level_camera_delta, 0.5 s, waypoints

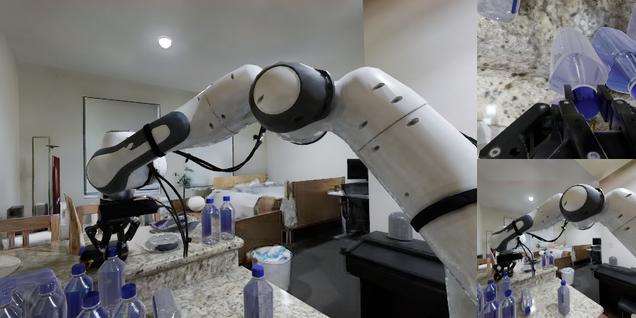R -359 251 656, -16 98 16, -72 0 -70, 30. Camera 444, 0 -1 100, 100 2 0

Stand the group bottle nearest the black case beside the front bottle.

R517429489498499498470
